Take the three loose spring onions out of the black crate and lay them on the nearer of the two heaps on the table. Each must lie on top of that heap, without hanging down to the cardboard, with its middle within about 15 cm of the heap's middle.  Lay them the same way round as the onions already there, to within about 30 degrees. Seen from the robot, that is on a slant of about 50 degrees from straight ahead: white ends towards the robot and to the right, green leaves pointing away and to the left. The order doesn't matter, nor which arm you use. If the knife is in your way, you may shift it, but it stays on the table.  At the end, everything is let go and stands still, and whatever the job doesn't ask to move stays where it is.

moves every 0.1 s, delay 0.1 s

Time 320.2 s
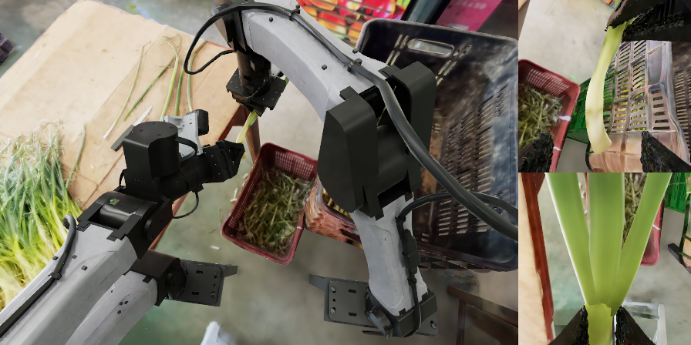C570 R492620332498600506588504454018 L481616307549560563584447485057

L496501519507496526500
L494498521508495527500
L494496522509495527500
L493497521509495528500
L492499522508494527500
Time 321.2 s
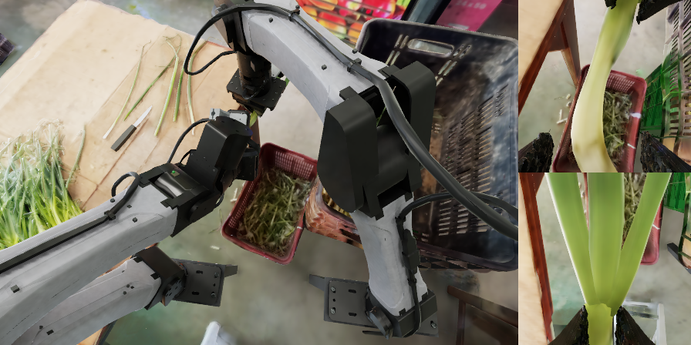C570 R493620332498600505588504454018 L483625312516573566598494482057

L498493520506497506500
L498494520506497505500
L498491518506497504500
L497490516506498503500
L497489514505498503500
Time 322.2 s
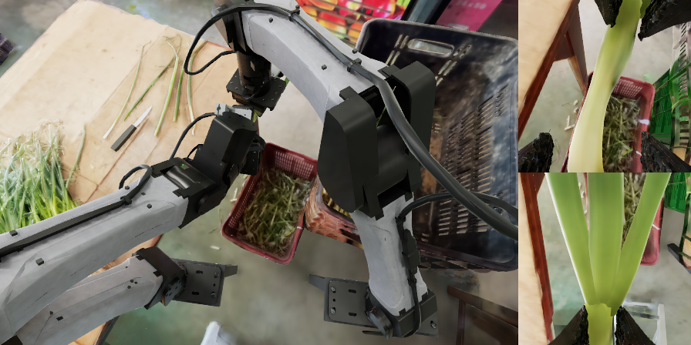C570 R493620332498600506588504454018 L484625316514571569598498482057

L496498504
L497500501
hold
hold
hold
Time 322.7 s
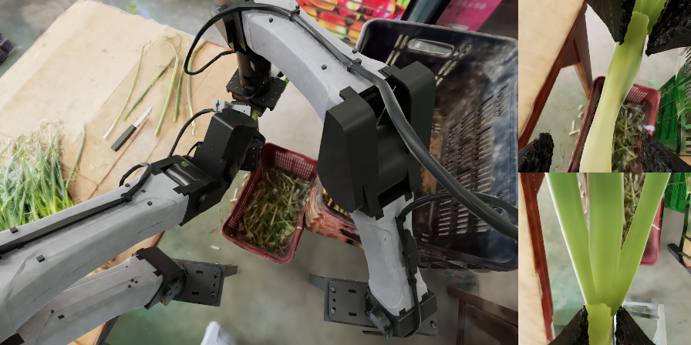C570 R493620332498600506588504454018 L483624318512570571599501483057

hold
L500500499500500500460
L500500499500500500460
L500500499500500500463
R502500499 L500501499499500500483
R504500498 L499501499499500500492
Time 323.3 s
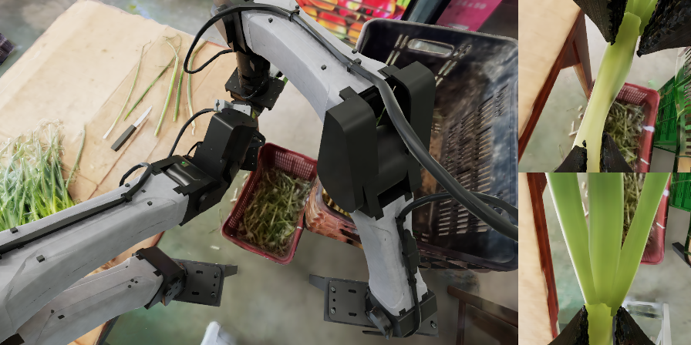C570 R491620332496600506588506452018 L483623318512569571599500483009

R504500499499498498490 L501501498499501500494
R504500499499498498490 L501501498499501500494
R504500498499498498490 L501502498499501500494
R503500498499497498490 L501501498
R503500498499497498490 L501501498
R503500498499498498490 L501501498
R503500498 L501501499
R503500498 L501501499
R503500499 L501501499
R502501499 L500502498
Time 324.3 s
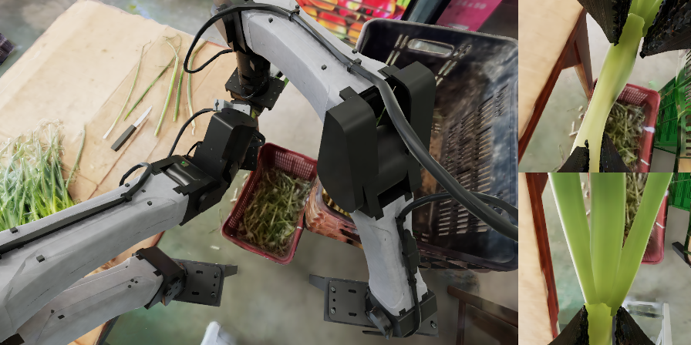C570 R492620332496600506588506452018 L483623318511569571599500484007

R501501498 L500502498
R501503497 L499503497
R501503497 L499504497
R501503498 L498504497
R500503498 L498504497
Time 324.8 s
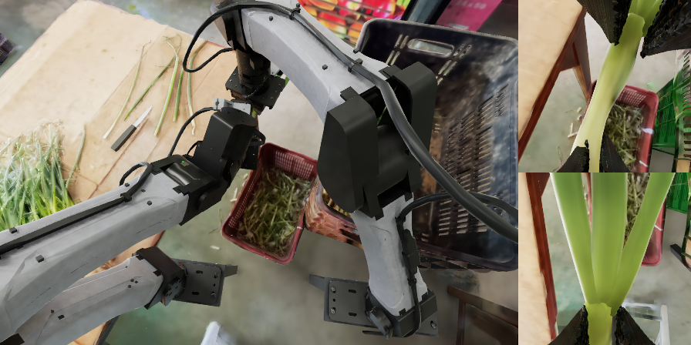C570 R492619332498600507588505453018 L484623319512569572599500483007

R500503498 L498504498
R499503498499499500540 L498503498
R499503498499499500540 L498503498
R498503501500502501538 L499502499
R495502507503506503514 L501498502
R494502508503506503507 L501497503502499498494
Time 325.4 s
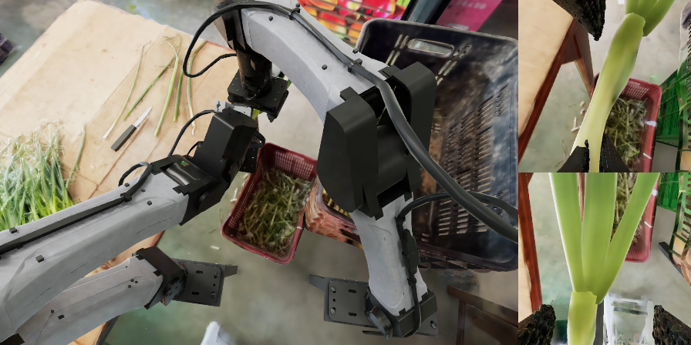C570 R494619330500600502591501458066 L483624317511571569598502482007

R494502508503506503500 L501497503
R494502508503505503500 L501497503
R495502507503504503500 L501497503
R497489503501502502500 L501497503
R499475500 L502497503
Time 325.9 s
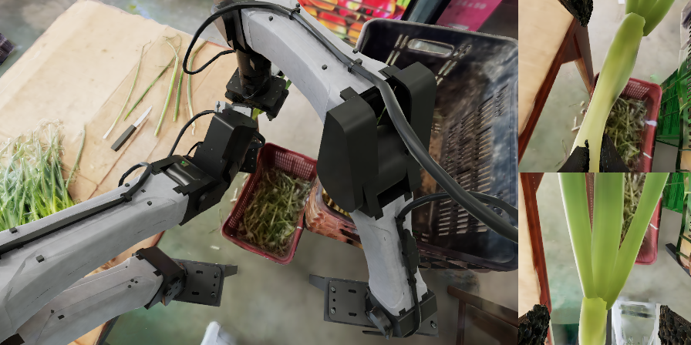C570 R493619332498600505589504454070 L483625317511571569598502482007

R506462498 L502497503
R514455493 L501497502
R517469487496499499500 L500498502
R529487487494498498500 L487500502500496500494
R539499488494497498500 L474501502500494500494
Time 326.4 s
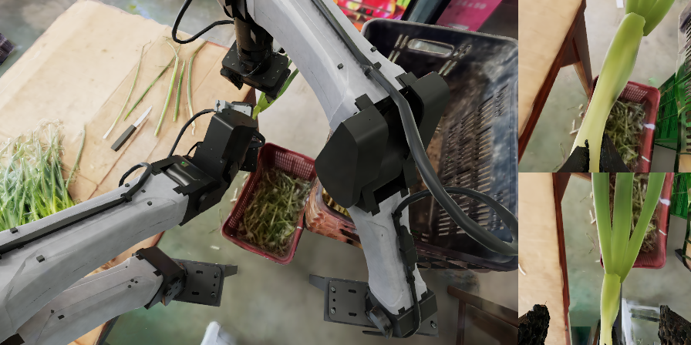C570 R493607334495599510588509453070 L483624318512570570598501483007

R545497491496496500500 L462502502500492500494
R543485499502495504500 L459500501500492499494
R538478504507494507500 L461499501500494500494
R534479504507492508500 L462499501500495500494
R533484503506492508500 L463501500499496501494
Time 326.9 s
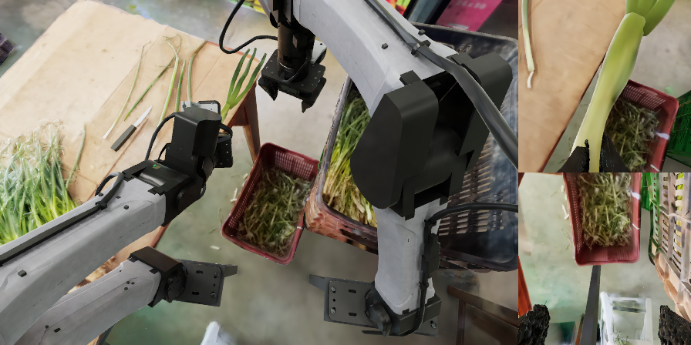C570 R514612332500600502587501452070 L464625320500570571600500501007

R533487505506492507500 L463502499499496500494
R533489504505492507495 L464501498499496500494
R533488503506492507495 L464501497499496500494
R533487503506492507500 L465500496499497500494
R533486502506491507500 L466500495499497500494
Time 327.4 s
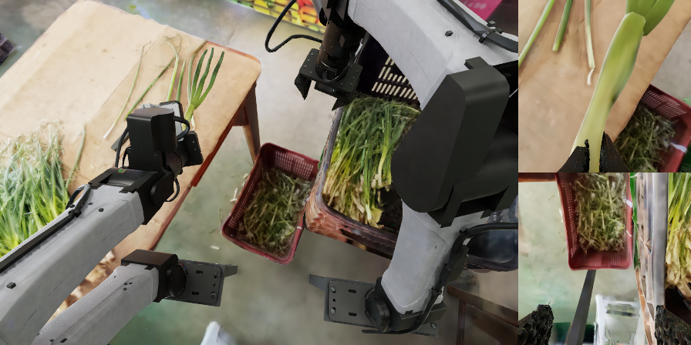C570 R529614333497600502588504453066 L448626320490571570599499514007

R532487503506491506500 L466500493499497500494
R532489502506491506500 L467501492499497500494
R531492502506492506500 L467501490498497500494
R531494503506492506500 L468501488498497500494
R531496503506492506500 L469500487499497500494
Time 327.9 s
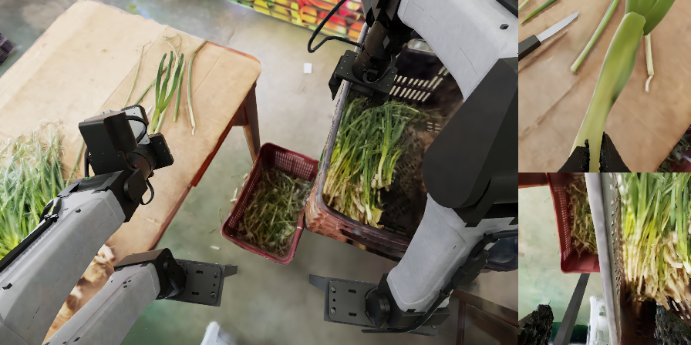C570 R545617334493600503589507455066 L430626317481571568596499529007

R530498504507491506500 L469500485498497500495
R528502504506491506495 L470501483498497499495
R527506505506492506495 L471502482498497499495
R526510506505492505500 L472502481498497499495
R525517505504492505500 L473502481497497498495
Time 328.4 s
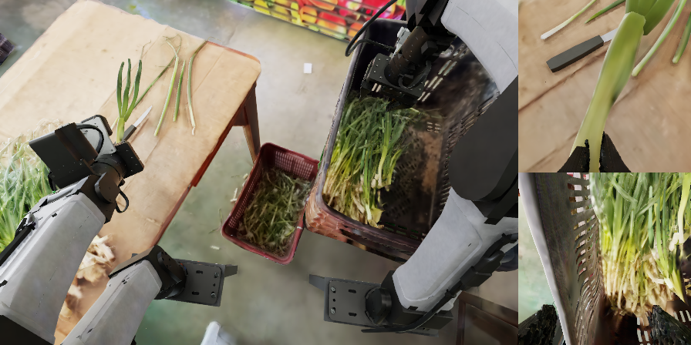C570 R561621335490599507590512458061 L411625310469571564590499544007

R523524505503492505500 L474502480497497498495
R522531504502492506500 L474502480497497498495
R520533505502493506500 L474502480497497497495
R520533506503493506500 L473501480498497497495
R518533507503493505495 L473498481498497498495
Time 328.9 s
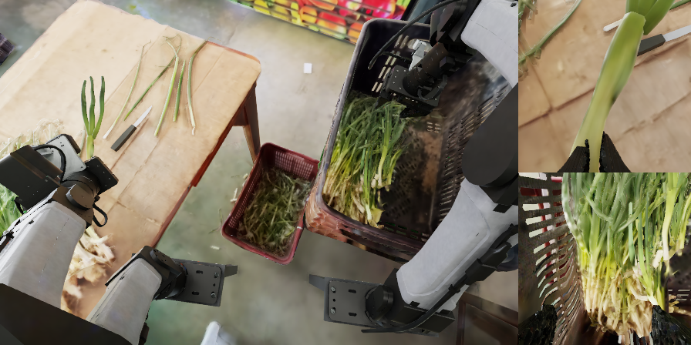C570 R573632336488599507591514461061 L396627299461572557582499557007

R516533507503493505495 L473495481499497498495
R515534507503493505500 L474494481500497498495
R515535506503494505500 L474496479500497498495
R515535506503494505500 L476497477499497498495
R516535507503494505500 L476498477499497498495
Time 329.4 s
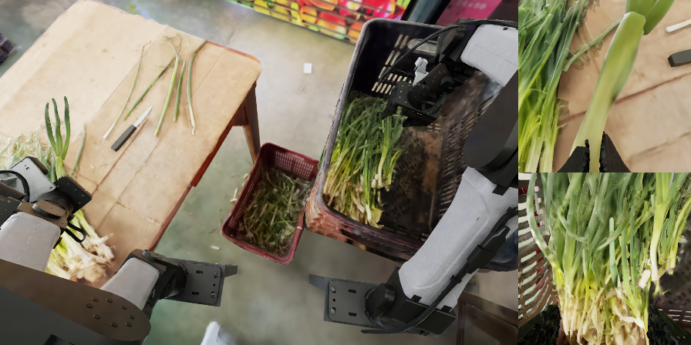C570 R581644338486599507592515463056 L384627289454573550573500568007

R516534507504494505500 L477497476500497498495
R516532510505494505500 L477498475500497498495
R518529514506495504500 L478498474501497498495
R519527516507495504500 L478498474501498499495
R519528516506495504500 L478497474501498499495
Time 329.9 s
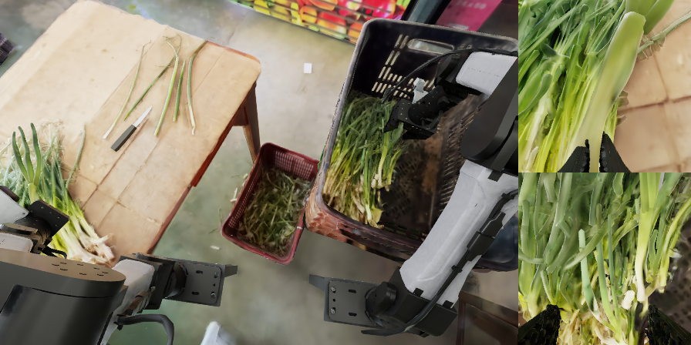C570 R589660337484599505592517464056 L374629275448574542563500578007

R518528514506495504500 L478497475501498500495
R511518512505495504500 L484495487
R509514510505495504495 L486495489502502500495
R508512511505495504495 L486494491502502501495
R508512511505495504500 L484494488502500501495
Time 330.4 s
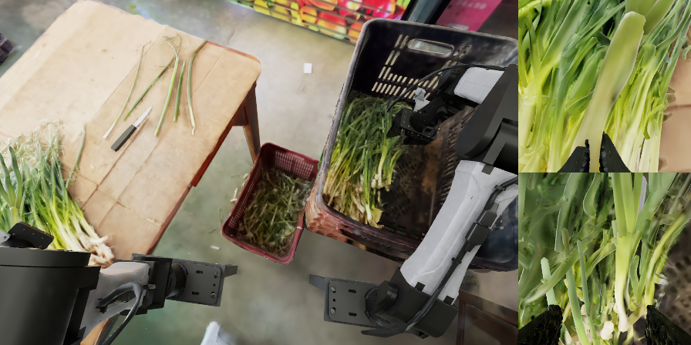C570 R595671339483598506592518466053 L368630264446576536555500583007

R506511508504496504500 L486495492
R504510506504496505500 L487494495502502501495
R503507507504496504500 L487493497502503502495
R503505508504496504500 L488492498502503502495
R503505507504497504500 L489493499502503502495
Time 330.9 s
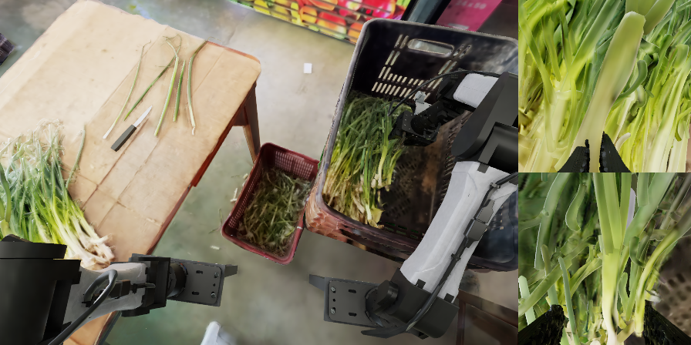C570 R599676340482598507593519467052 L364631258444576533551500586007

R502504506504497504500 L489493499502503502495
R501505505503497504500 L489493499502503502495
R502505506504497504500 L488493498502503502495
R501503506504497504500 L489492501502504502495
R499500504503497504500 L491492503503504502495
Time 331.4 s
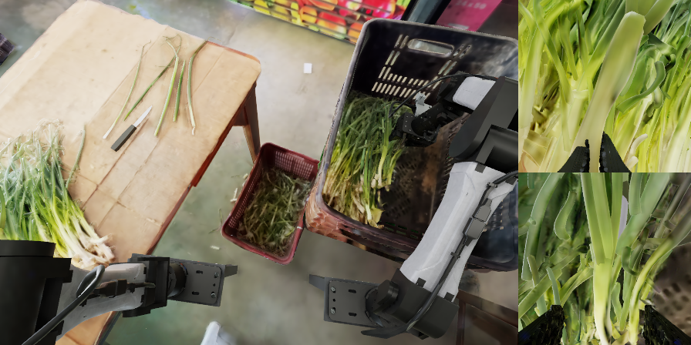C570 R600679341482598507593519468052 L363632254443576531548500588007

R498498505503497504500 L493493506503505502495
R498498506504497504500 L493493506503505501495
R497498505503497504500 L494493507502505501495
R497499504503497504500 L494493506502504501495
R497499503502497504500 L497495505502504501495
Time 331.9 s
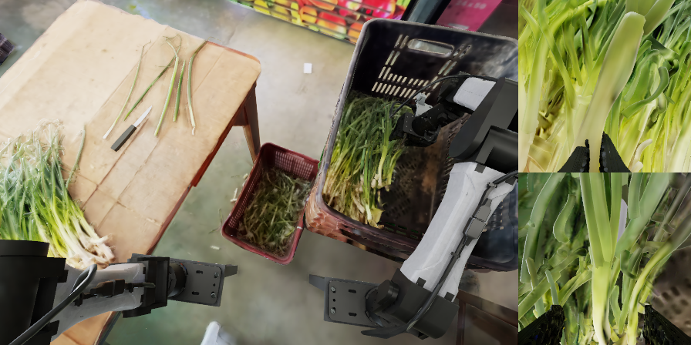C570 R601679341481598508593520469052 L361630254442575532549500587007

R497499500501498503500 L500499504502503499495
R498499499 L502502503
R497499497 L502502501
R498500497 L503502500
R499500497 L503502500
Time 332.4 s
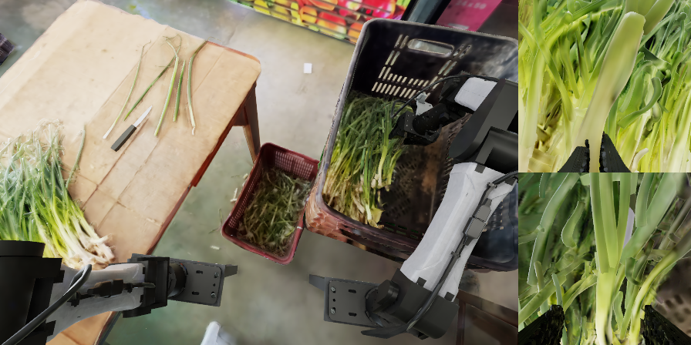C570 R600679342479597510593524472052 L360629256443574536552499585007

R499500498 L502502499
hold
hold
hold
hold
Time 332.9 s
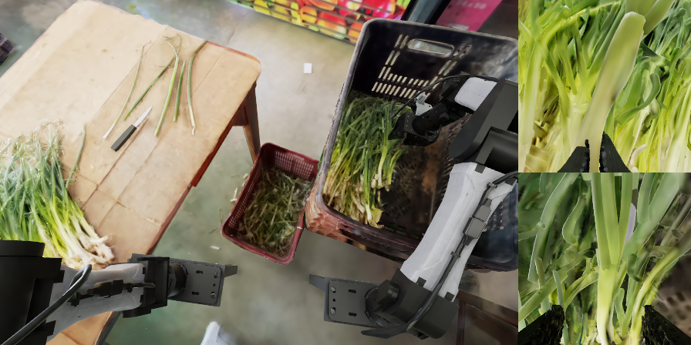C570 R600679342478597510593524471052 L360630256444574536552498585007

R498512501 L500507500
R496524503 L500514500
R493536504 L500521500
R492542507 L499525500
R494535510503501498500 L500524500
R495527515504501497500 L501522500499499503495
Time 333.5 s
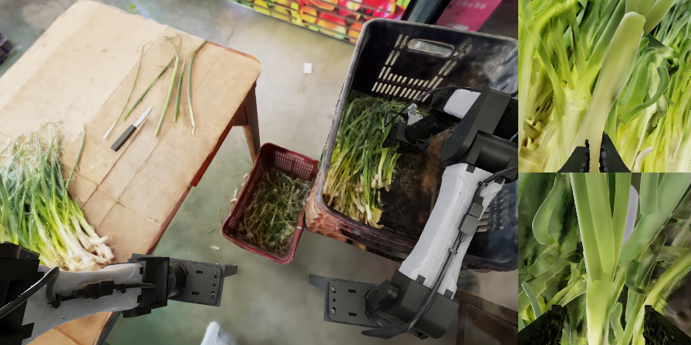C570 R598691339476597506592525470052 L360636256446576536552496585007

R496519518505501497500 L500516499499499504495
R498516519505501497500 L499514499499499504495
R498514517505501497500 L500511499499499504495
R498514517506501497500 L501507499499499503495
R498514517507501496500 L502504499
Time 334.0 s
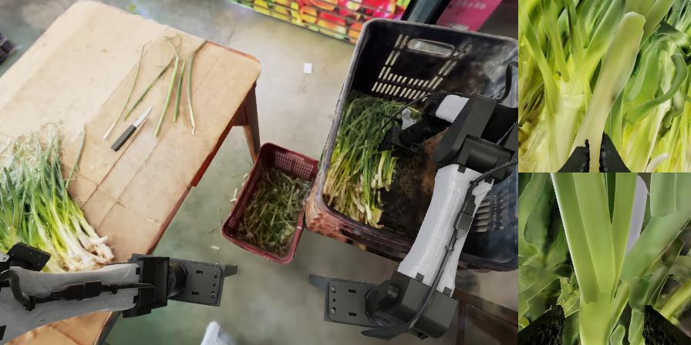C570 R597695339475597503592525470052 L360641256445575536552497585007

R498513517507501496500 L503504499
R498513517507501496460 L503504499499499502531
R498514517507501496460 L504505500499499501531
R504515515505501493476 L504504499499499501521
R512517512505501491493 L503503499
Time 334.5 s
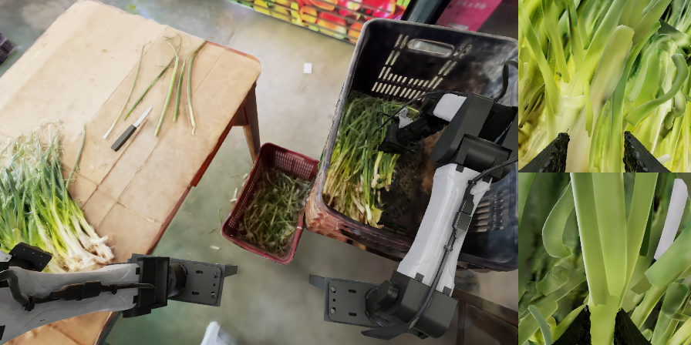C570 R593694340469595505590531470016 L360641256443574536552498585036

R512517512505501491494 L502503499
R512517512505501491494 L501502499
R512517512505501491490 L501502499
R514504513505501491490 L502487500
R517491514505501491490 L502471500499500498500
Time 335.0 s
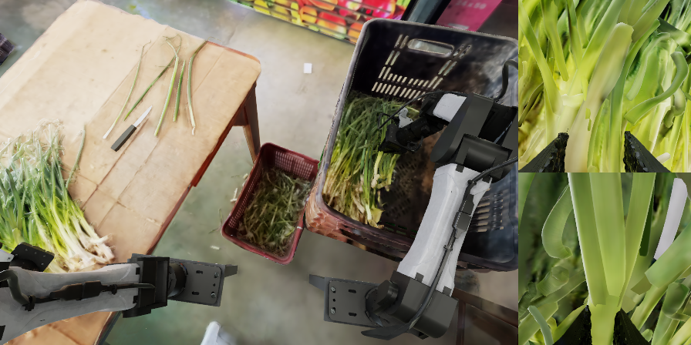C570 R593694340469595505590531470015 L360642256443574536552499585036

R515471513505501491490 L509458509500503497500
R512450512505501491490 L512450519501506497500
R504438511505501491490 L517462527502509495500
R500430514506502491490 L524479530502510491500
R496433514506502492490 L526491528502509490500
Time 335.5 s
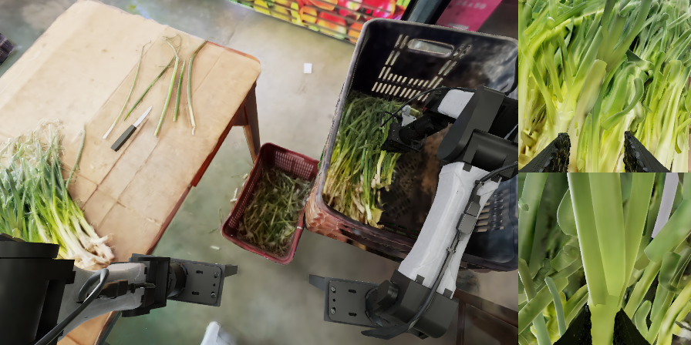C570 R594687339472596505591528469015 L362628260444573538556500583036

R488439510504502493490 L525491528503509491500
R484445504502502494490 L521486528503509494500
R483448500501503495490 L519484528504509495500
R484446499501503495490 L520483529504509495500
R484443498502504495490 L520482529505509495500
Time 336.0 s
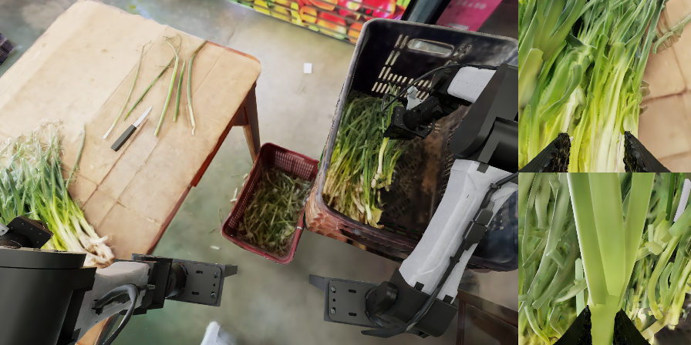C570 R588669341474596508591527470015 L371629270456578544565495575036

R485443498502503495490 L519481529505509495500
R483443497501503496490 L520480529506509495500
R482443497501503496490 L522481530506510495500
R482446494500503496490 L523481529506510495500
R480446491500504496490 L524481529506510495500
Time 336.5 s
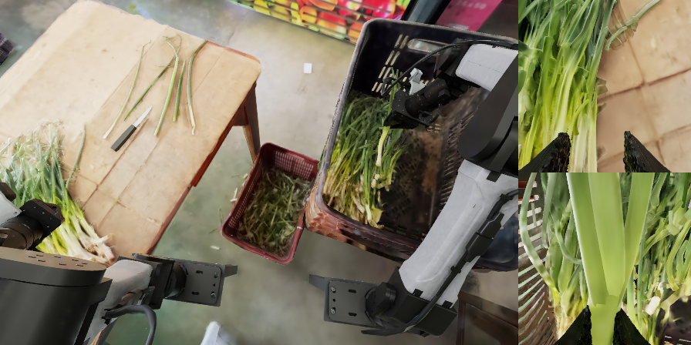C570 R581653341475596510591527468015 L379627279465580549573490567036

R480446491500504496490 L525481529506510494500
R481448490500504496490 L524481528506510495500
R478448491500504496490 L525481528506510494500
R476450490500504496490 L527482527506510494500
R475451490501503496490 L527482526506510494500
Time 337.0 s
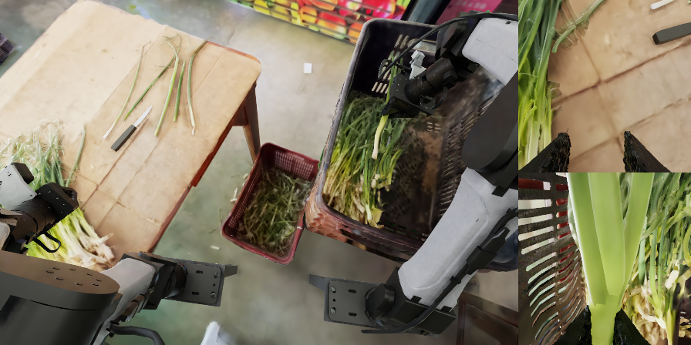C570 R571636339475596510590527466015 L388626288477580555581485557036

R472453491501504496490 L532481527506512493506
R470454490501504496490 L537482529506513492506
R479465492501504495490 L529482522506510493500
R478468492502504495490 L531483522506511493500
R477470493502505495490 L535483522506512492500
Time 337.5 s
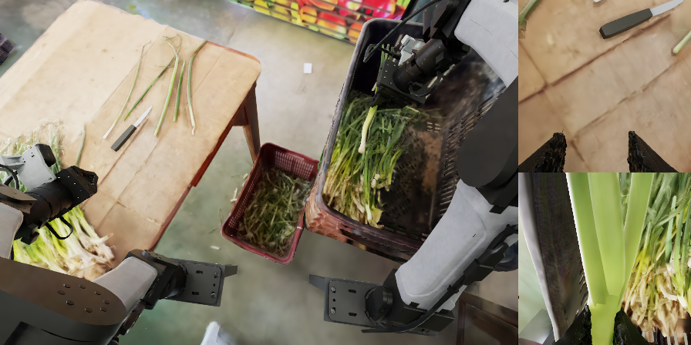C570 R560626337475596509590527465015 L397625295488580559586479546041

R471470493502505495490 L544483526506515491500
R465470492503504496490 L548482526507516490500
R464473492503504496490 L549483523506515490500
R465477491503505496490 L550484521506515489500
R466481492503506496490 L552486518505515489500
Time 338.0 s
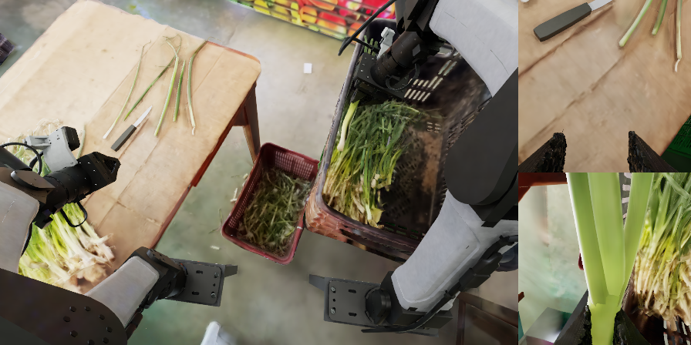C570 R546620336475597509589526464015 L411623304504578563592472528041

R466484493503506496490 L553488516505515488500
R466486496504506496490 L554489512504516487505
R466487499505506496490 L556491509503516487505
R466488500506506496490 L557492506503516487500
R466488502507506496490 L558492503503515487500
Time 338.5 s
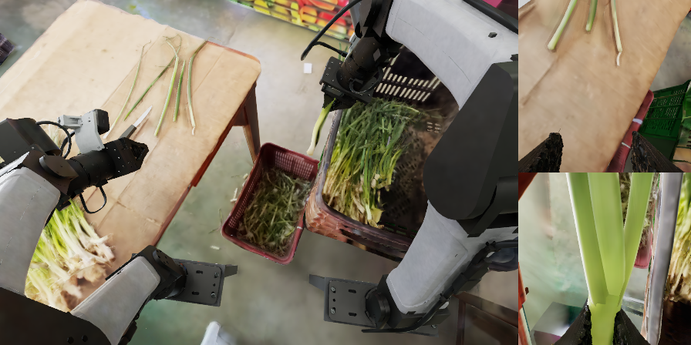C570 R530619333476597505589524461015 L428620311523574563593465508046

R466489503508506496490 L557491501503515487500
R466489504508507496490 L555489502504515488500
R466490505508507497490 L554488502504515488500
R466491506508507497490 L553488501505514489500
R465492508508506497490 L552487500505514489506
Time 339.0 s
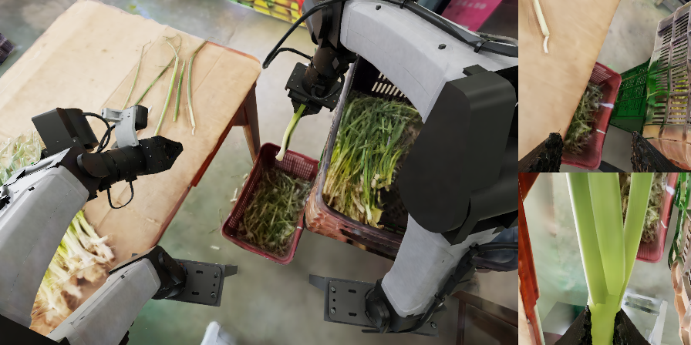C570 R515619330478597504589522459015 L448621311542570557589455489046

R465493510509506498490 L551486500505514489506
R475493514509506498490 L536486501504510491500
R478496514508506498490 L532487500504509491500
R481497514507506498490 L530488499504508492500
R480497514507505498490 L533490497503509492500
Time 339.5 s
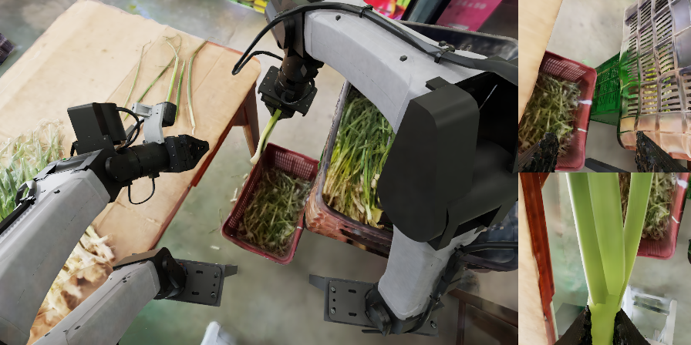C570 R503619329479598506588522457015 L462619311555566552583450476051

R482496513508504498490 L528489497503508492500
R484496512508503498490 L523488499503506493505
R487495512508504498490 L520489499503506493505
R489495514508504498490 L520490498503506494500
R489495514508503498490 L518491497502505494500
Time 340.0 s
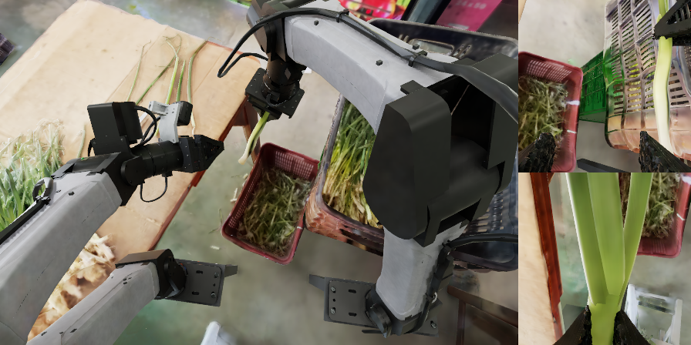C570 R497620328479598506587521455015 L470619311561563549579448469055

R489495514508503498490 L517492497501505494500
R490495513507503498490 L517491497501505494500
R490495512507503498490 L517492497501506494500
R492495511507502498490 L515493496501505495500
R495495510507502498490 L512494496501504495500
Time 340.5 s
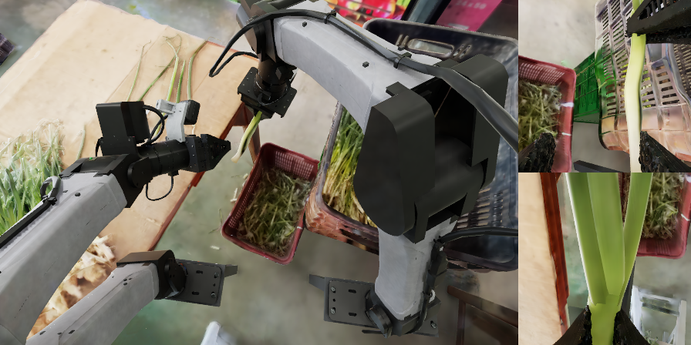C570 R493620329479598507587522455015 L474618311563561548577447466055

R497495511507502498490 L509494496500503495500
R498495511507502498490 L508494497500503496500
R498495511507502498490 L508493497500503496500
R498495511507502498490 L508493497500503496500
R498495510506502499490 L507494497501503496500
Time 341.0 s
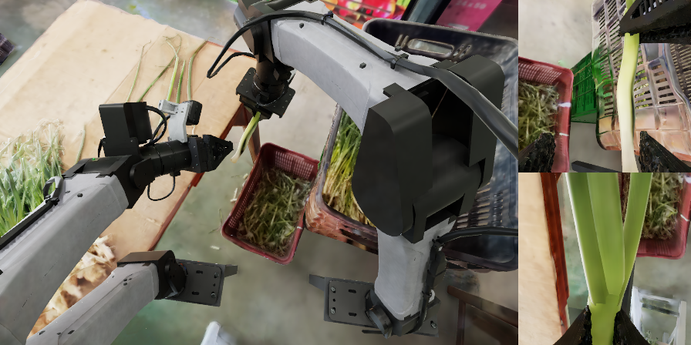C570 R493620329480598508587521455015 L475618311565560547576445465055

R498495509505501499490 L505495498501502497500
R499496506504501500490 L502496499
R499497504 L501497500
L500498500
hold
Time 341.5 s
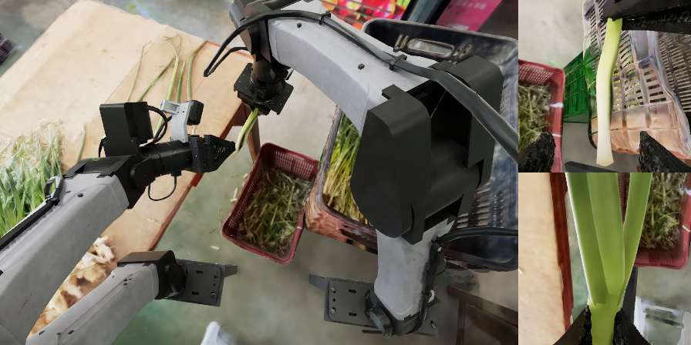C570 R492619332482597513586522454015 L476617310568558546573443463055

R500500498
R500500498
R500500498
R500500498
R501500498
R501500498
R501500498
R501500498
R501500498 L502503502503500506500
R501500498 L505505504505500512500
L506507507508499517500
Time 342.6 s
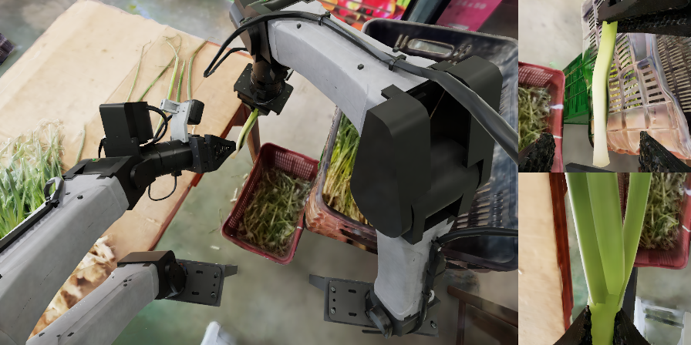C570 R492619332482597513586522454015 L477616310568558546573444461055

R500498499 L503509510510497521500
R499496500 L499511513511495523500
R499496501 L497511514511494524500
R499496501 L495510516512494525500
R499496500 L494510517513493525500
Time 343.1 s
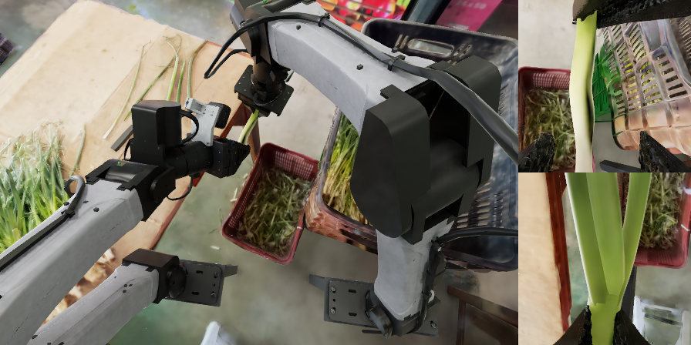C570 R493620332482598513586522454015 L484619310555566550582468452055

R499496500 L494511518513494524500
R499497500 L494512519512494522500
R499497500 L492512518510494519500
R499497500 L491510517508494515500
R499497500 L491508516506494511500
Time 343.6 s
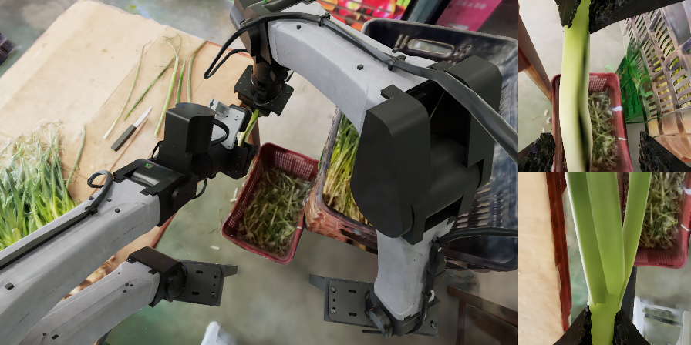C570 R493620332482598513586522454015 L486622313543570557586488450055

R499498500 L492508515505495509500
L494508514504496507500
L495507513504497507500
L495506511504497506500
L495504509503498505500
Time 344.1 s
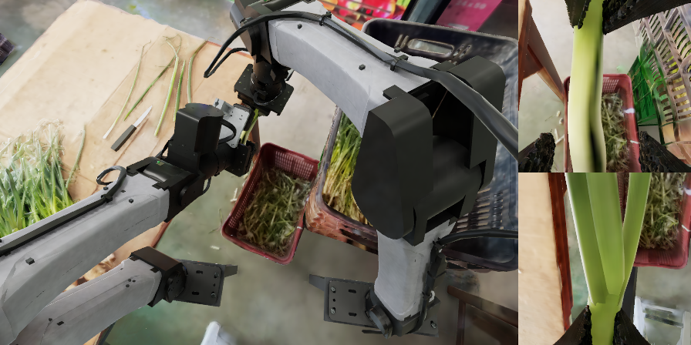C570 R493619332482597513586522454015 L486625316538570560587494452055

L495502508503498505500
L494503506502498505500
L494504506502498505500
L494504506502498505500
L495503505502498504500
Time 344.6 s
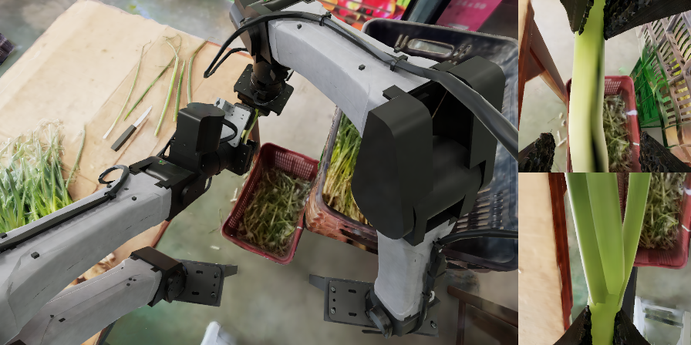C570 R492619332482597513586522454015 L485625317536570562588496452055

L496501504501498503500
L498500502
hold
hold
hold
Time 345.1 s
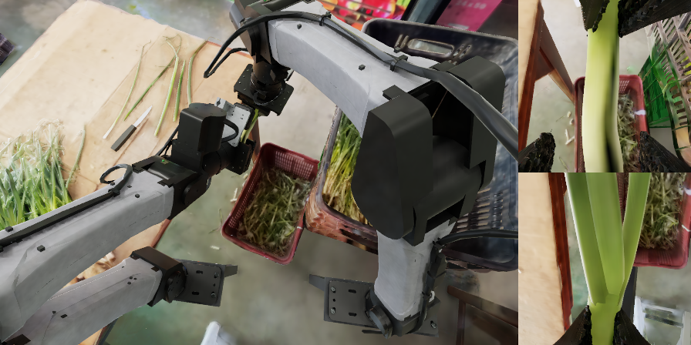C570 R492619332482597513586522454015 L484626318533570563589500454055

hold
L501499500500500500460
L501499500500500500460
L501499500500500500464
L499499501500500500484
